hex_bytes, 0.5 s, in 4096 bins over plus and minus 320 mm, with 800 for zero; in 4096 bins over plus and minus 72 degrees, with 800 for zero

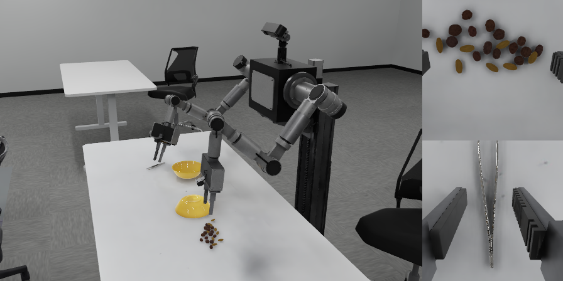R -272 828 1995, -29 90 -32, -74 0 67, 31. L -11 746 1358, -10 99 -4, -24 2 97, 80. Camera 869, 0 34 94, 100 0 0

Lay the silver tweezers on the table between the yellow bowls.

7D27FE869800800800BE9800800800800800800202
